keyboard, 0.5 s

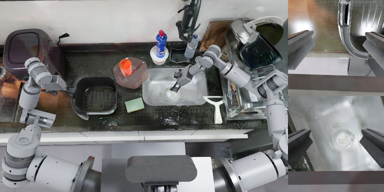R 181 1211 514, -33 94 8, 35 4 94, 74. L -436 1093 399, 1 100 -1, 100 -1 0, 74. Camera 1298, 0 94 34, 100 0 0

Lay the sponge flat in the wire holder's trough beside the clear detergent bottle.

R> a12 f22 w10 i2 q2 l1
